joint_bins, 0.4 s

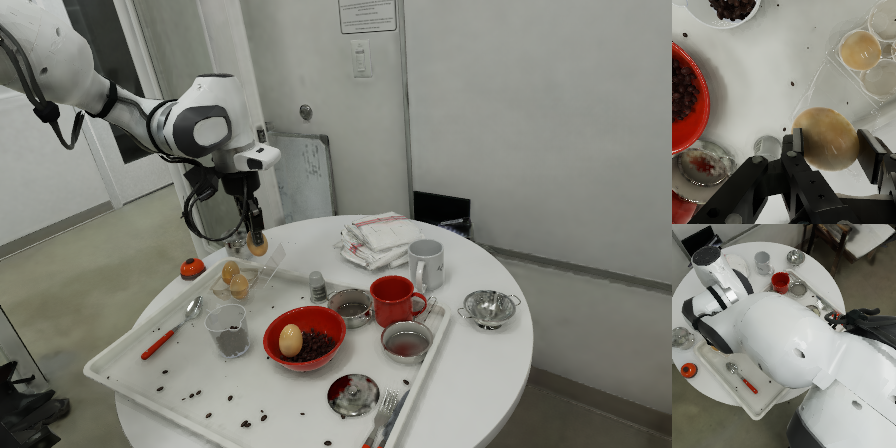R joints 27 44 -22 -90 22 131 25, 693 113 191, 0 2 -100, 48 88 1, 40. Camera 154 -534 620, 70 54 -46, 55 -82 -13

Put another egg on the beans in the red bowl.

120 117 126 110 128 135 114 0
